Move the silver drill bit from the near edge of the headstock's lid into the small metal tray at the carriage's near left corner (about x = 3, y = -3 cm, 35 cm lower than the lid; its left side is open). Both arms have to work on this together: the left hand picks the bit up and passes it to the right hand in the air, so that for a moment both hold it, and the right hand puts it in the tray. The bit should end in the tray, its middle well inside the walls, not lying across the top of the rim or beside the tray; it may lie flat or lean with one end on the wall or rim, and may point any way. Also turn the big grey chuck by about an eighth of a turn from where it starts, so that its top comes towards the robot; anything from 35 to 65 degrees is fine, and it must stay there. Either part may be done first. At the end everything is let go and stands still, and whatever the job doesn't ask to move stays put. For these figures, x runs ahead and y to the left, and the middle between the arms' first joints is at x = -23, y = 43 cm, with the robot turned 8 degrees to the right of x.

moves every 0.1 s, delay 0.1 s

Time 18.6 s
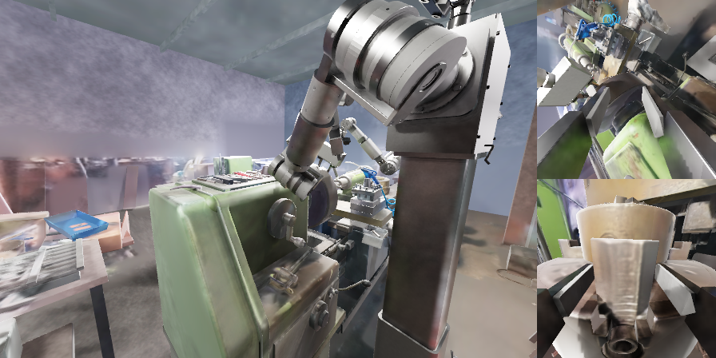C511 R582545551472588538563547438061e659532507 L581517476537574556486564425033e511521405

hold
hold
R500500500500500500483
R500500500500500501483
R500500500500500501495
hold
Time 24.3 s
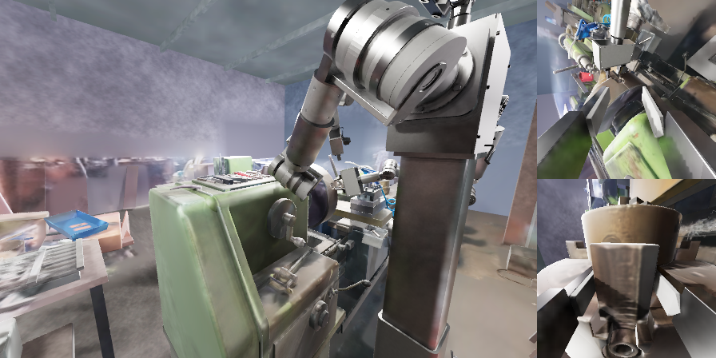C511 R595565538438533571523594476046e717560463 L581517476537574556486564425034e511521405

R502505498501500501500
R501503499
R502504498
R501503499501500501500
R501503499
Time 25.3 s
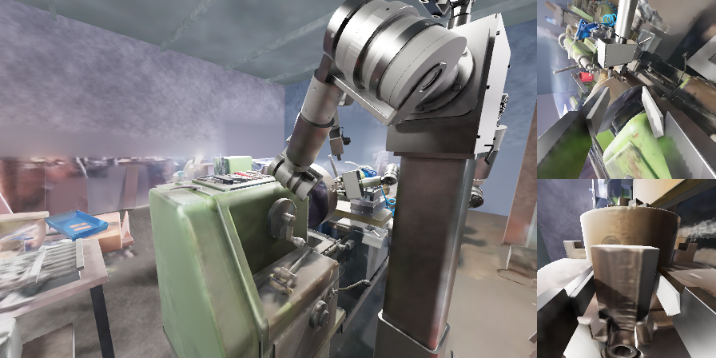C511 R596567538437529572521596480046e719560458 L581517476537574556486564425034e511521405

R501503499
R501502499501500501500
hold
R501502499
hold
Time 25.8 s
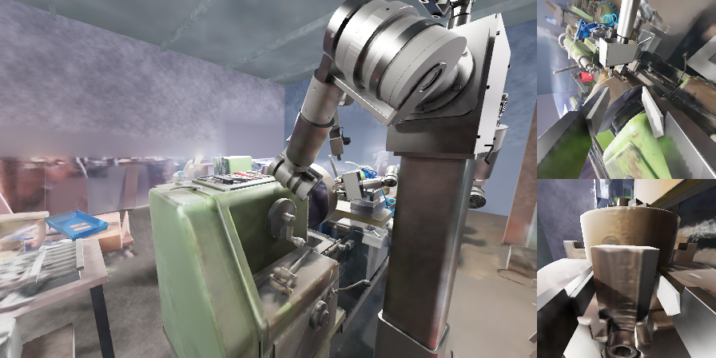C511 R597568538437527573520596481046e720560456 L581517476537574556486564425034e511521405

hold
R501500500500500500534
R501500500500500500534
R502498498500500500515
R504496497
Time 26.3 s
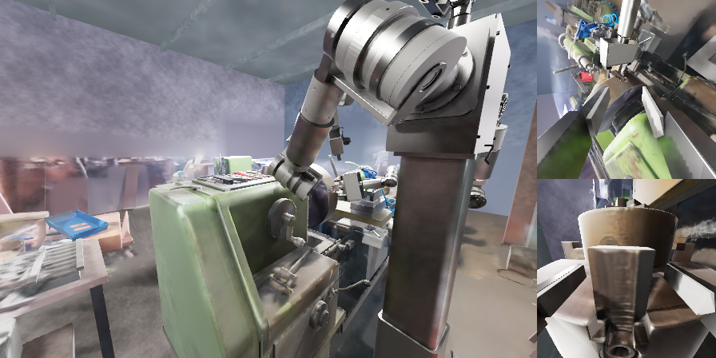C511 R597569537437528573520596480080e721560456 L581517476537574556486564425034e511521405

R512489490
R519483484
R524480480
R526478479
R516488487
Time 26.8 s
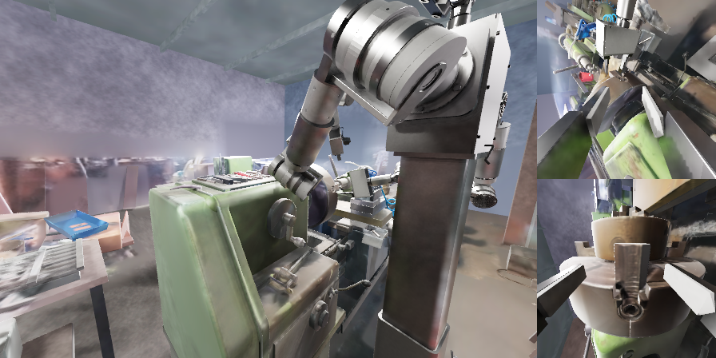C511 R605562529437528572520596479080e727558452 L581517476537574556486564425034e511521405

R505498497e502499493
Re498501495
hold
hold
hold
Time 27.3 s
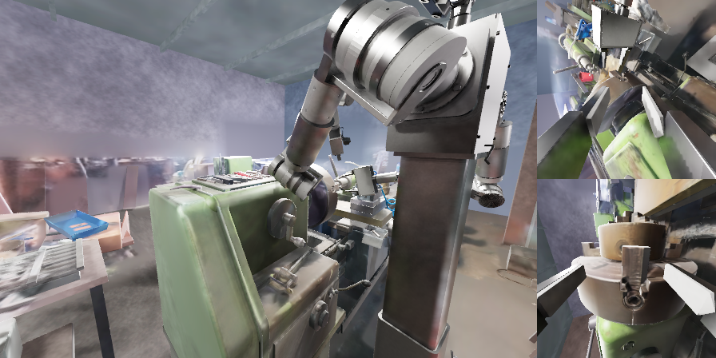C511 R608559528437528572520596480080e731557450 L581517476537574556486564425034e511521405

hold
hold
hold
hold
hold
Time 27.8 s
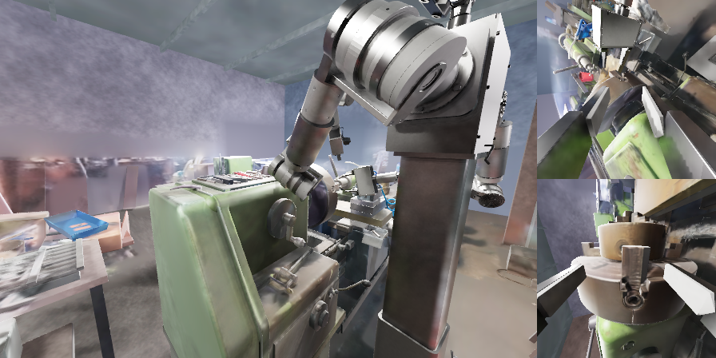C511 R608559528437528572520596480080e731557450 L581517476537574556486564425034e511521405

hold
hold
hold
hold
hold
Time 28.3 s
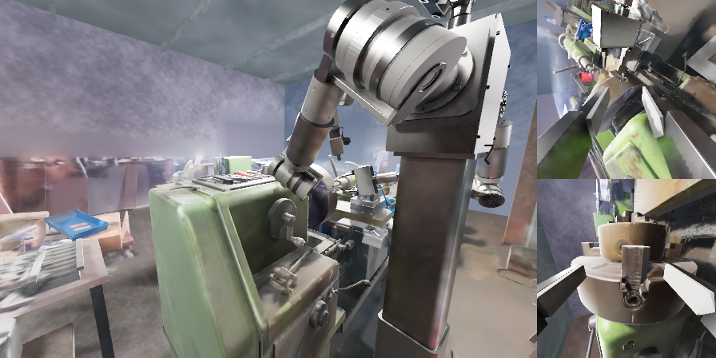C511 R608559528437528572520596480080e731557450 L581517476537574556486564425034e511521405

done
